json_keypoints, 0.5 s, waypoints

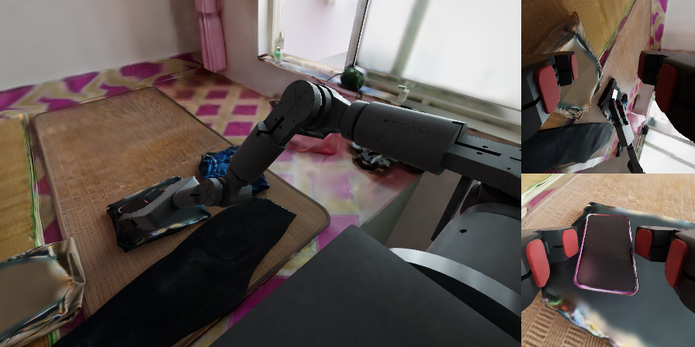R 838 -88 54, 77 26 -59, 32 -95 1, 65. L 741 483 242, 64 -58 -50, 37 -34 87, 106. Base. Head -40 40. Camera 120 -37 705, 59 -49 -64, -64 -77 0
{"right": {"points": [746.1, -119.3, 125.0, 824.3, -48.3, 53.9, 851.7, -128.6, 54.6]}, "left": {"points": [663.9, 552.8, 302.5, 764.4, 462.1, 296.9, 718.0, 504.9, 187.9]}, "base": [0.0, 0.0, 0.000], "head": [-0.698, 0.701]}

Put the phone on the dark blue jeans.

{"right": {"points": [746.2, -119.3, 117.1, 820.1, -36.1, 45.9, 855.9, -140.8, 46.6]}, "left": {"points": [662.2, 553.3, 301.7, 763.1, 462.9, 297.1, 717.8, 505.8, 187.6]}, "base": [0.0, 0.0, -0.001], "head": [-0.695, 0.699]}
